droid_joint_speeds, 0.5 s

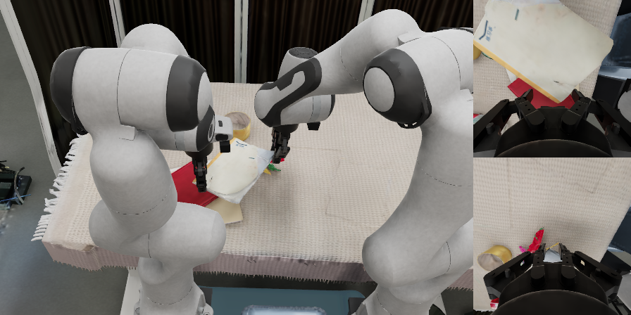R joints 24 9 7 -137 13 147 56, 426 22 117, -5 13 -99, -99 -15 3, 30. L joints -5 -13 0 -167 -2 153 33, 336 219 105, -1 -2 -100, -99 -16 2, 85. Camera -516 67 1098, 68 5 -73, 7 -100 0

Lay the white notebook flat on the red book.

[0.19, 0.15, 0.01, 0.08, -0.08, 0.14, 0.40, 0.65, 0.10, 0.18, 0.28, 0.02, 0.03, 0.12, 0.50, 0.00]
